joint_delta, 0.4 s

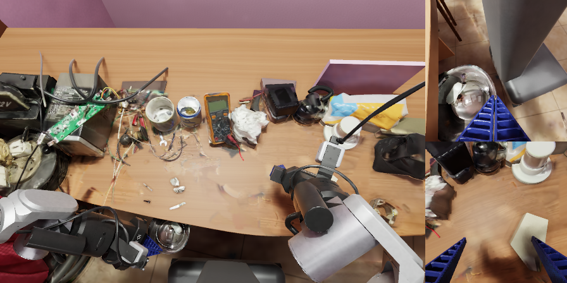R joints 9 -26 38 -124 18 75 -26, 263 -193 77, 54 -14 -83, -33 -94 -6, 103. L joints -35 56 -104 -80 -14 -24 73, 70 168 -27, -23 -67 -70, -93 38 -5, 4. Camera 133 4 703, 32 4 -95, 3 -100 -3

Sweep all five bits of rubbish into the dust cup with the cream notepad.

R458467587537591580687500 L500500500500500500500496
